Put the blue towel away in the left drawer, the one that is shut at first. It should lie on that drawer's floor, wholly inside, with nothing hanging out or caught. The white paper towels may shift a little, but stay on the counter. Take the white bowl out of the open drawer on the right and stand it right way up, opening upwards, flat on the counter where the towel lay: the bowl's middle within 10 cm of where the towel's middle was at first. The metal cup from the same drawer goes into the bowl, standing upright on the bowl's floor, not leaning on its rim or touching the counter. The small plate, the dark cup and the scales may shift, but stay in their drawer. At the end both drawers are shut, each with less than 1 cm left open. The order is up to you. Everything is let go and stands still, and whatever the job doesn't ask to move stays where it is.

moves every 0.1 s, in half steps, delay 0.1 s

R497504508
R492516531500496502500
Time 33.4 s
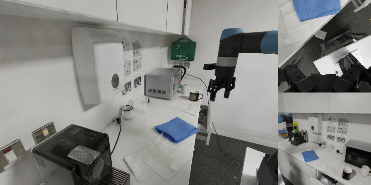C520 R596567398500600498592501538085

R485534567499492504500
R480558608501488504500
R478586652501484506500
R487616692501480508500
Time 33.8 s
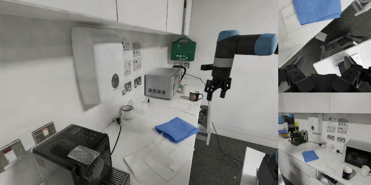C520 R594571407499600498591502541085

R503642724503476510500
R509620681501480508500
R531638696503478508500
R554656705505476509500
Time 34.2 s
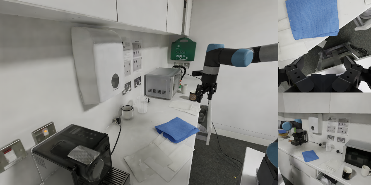C520 R593583429495600499587505549085

R552628662505480507500
R576650675507478507500
R602666678509474507500
R587638640507480505500
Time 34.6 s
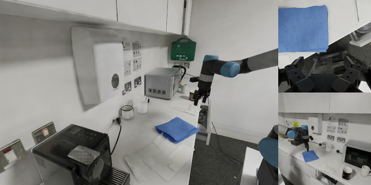C520 R599599451492600502582506557085

R611654643507478505500
R632664636509476505500
R610634603508480503500
R624644599510480503500
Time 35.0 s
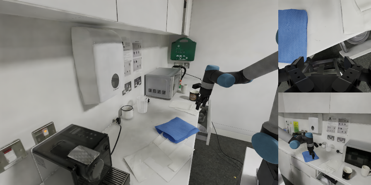C520 R613619472489599505575505566085

R632644586510480501500
R639646576510478501500
R637638562510480501500
R619620546508482501500
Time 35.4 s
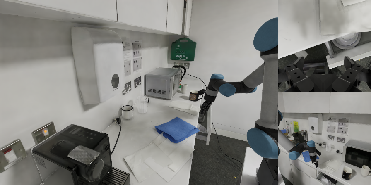C520 R629635483488599509569502572085

R591592528506486501500
R561562514504492501500
R536538503
R519522496
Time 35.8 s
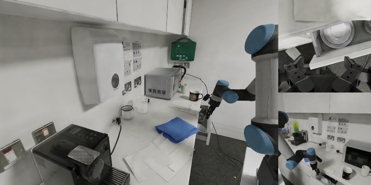C520 R639645487487598512565500576085

R509514495
R503510492
R501508492
R501506492
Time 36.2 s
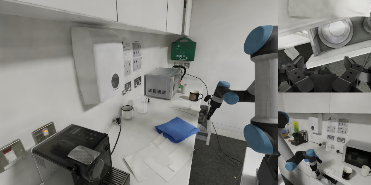C520 R640646487487598512565499576085

R501504494
R501502496
hold
hold
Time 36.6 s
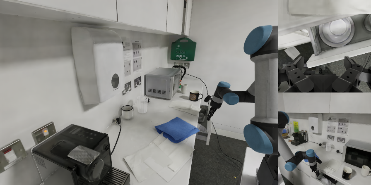C520 R640647486487598511565500576085

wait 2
R496510503500492500500
R491522507500484500500
R487532508500476500500
R484538512500470500500
R484530512500474500500
R486532512502476500500
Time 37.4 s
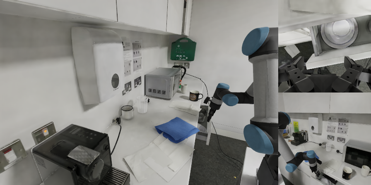C520 R639651487486599509558501582085

R487534510502480500500
R489540511502480500500
R489542511502480500500
R489544511502480500500
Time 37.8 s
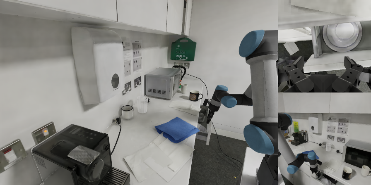C520 R638655487485598508551501586085

R489540511502482500500
R495540507502486500500
R499542504502490498500
R504538502502494498500
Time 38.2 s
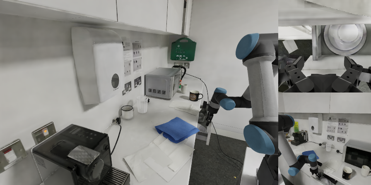C520 R637660488484598507545501589085

R508528501
R512518500
R521510493
R530506488
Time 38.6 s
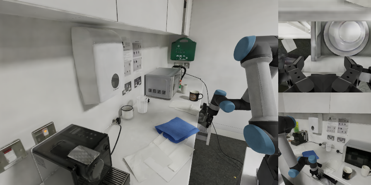C520 R638664488484598508543500590085

R536502484
R541502481
R543500481
R545498482
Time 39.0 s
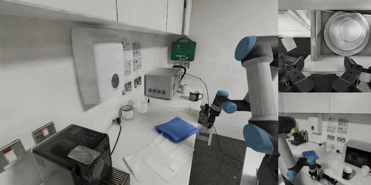C520 R641664486484598507543500590085

R547496480
R547496480
R547494480
R547494482
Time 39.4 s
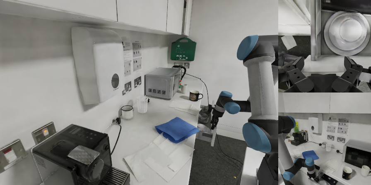C520 R647665483484598507543500590085

R547494482
R547496482
R538494487
R536494486
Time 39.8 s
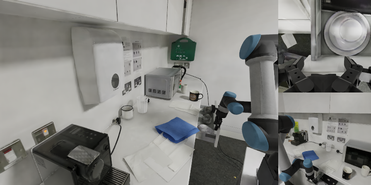C520 R652665480484599507543500590085

R534494488
R534494488
R532494490
R532494490
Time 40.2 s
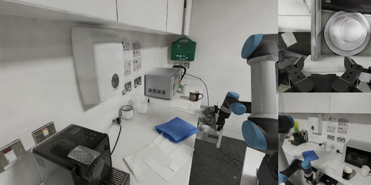C520 R656665478484599507543500590085

R529494492
R527494493
R525494493
R521494495
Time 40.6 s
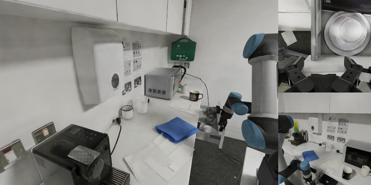C520 R659665477484598507543501590085

R521494497
R519494496
R516494498
R516494498
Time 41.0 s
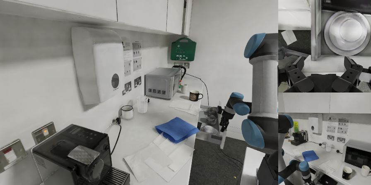C520 R661665476484598507543501590085

R514494498
R514494500
R512494500
R512494500
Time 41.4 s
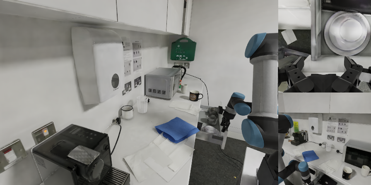C520 R663665475484598507543501590085

R510494499
R510494501
R510494501
R510496501
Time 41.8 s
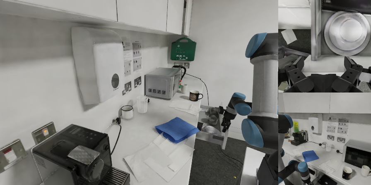C520 R663665475484598507543501590085

R512496500
R512494500
R512494500
R512494500
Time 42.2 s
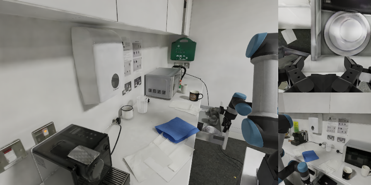C520 R664665474484598507543501590085

R508494501
R508494503
R506494503
R504494502
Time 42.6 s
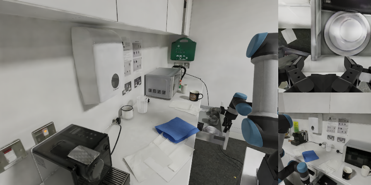C520 R665664474484598507543500590085

R504496502
R504496502
R501496504
R501496504
R501496504
R502498502
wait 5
R484504502499496506500
R445514503502486516500
R389524504504472533500
R328534502508456551500
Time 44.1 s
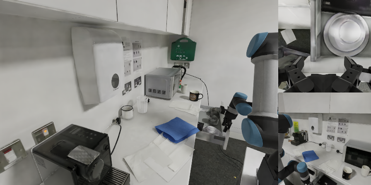C520 R664664475482598508542500591085

R279536496512446566500
R252532486515440574500
R249524478516442577500
R274514471517448571500
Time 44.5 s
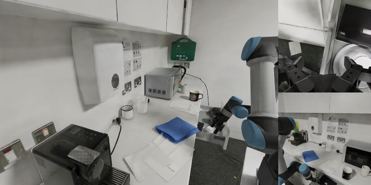C520 R637668475454589506519503598085

R324506471513462558500
R382504479509474539500
R429502485505486523500
R463504491502492512500
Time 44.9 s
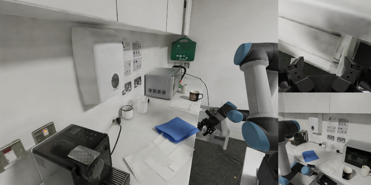C520 R617669472435576502503500600085

R481504493499496506500
R491504495
R494504497
R496504498
